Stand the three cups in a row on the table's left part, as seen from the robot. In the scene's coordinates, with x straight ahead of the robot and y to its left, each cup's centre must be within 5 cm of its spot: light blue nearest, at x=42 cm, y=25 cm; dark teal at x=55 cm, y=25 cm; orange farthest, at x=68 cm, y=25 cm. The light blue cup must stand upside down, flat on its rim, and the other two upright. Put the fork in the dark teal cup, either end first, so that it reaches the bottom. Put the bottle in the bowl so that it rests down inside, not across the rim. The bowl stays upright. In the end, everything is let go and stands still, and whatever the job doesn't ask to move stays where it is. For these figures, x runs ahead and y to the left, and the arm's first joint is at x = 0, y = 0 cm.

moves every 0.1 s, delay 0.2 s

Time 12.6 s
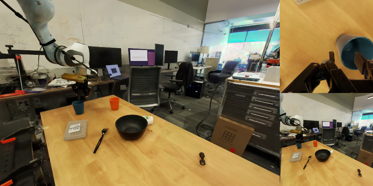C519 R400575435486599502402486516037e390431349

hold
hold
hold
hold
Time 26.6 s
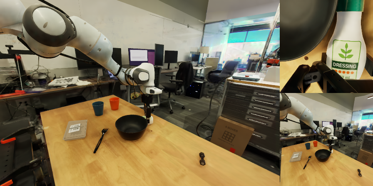C519 R510600409501598478494522597060e422487356

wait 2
R499487506
R498475514
R497451525500498502490
R495430535501497504490
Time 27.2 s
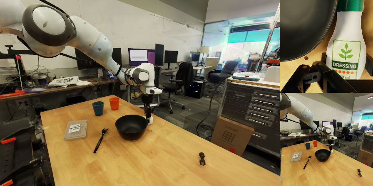C519 R510600409501598478494522597060e422486357

R489421518503492510490
R484421498505487515490
R475441464506483522490
R466459439506481527490
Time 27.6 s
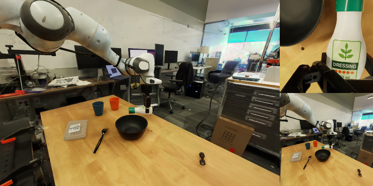C519 R509584417499598481488519597060e422481356

R459482425505481528490
R454496423504482527490
R458506439503486521490
R465510456502490515490
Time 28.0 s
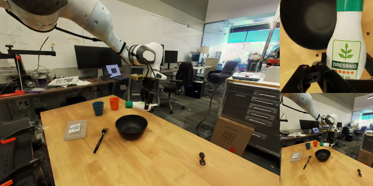C519 R503574402480597484467508594060e424466350

R476503477501494509490
R487497491501497504490
R496491500
R501489502
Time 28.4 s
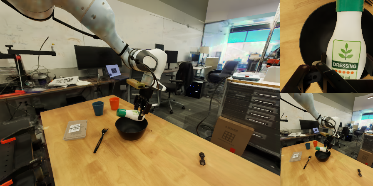C519 R493580387466593483457501590060e426460344

R503489501
R504490501
R504492500
R503495500
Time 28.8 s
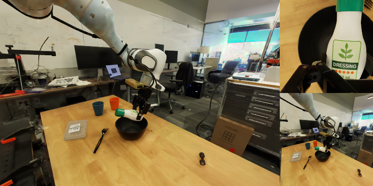C519 R492579387466592483456500590060e425459344

R502498499
hold
hold
hold
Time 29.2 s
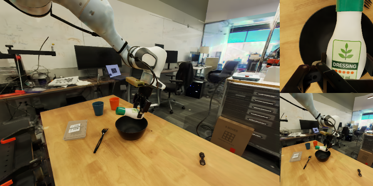C519 R493577388466593484456499590060e425458344

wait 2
R498513499
R497526497
R497535498
R500542500
R503538502
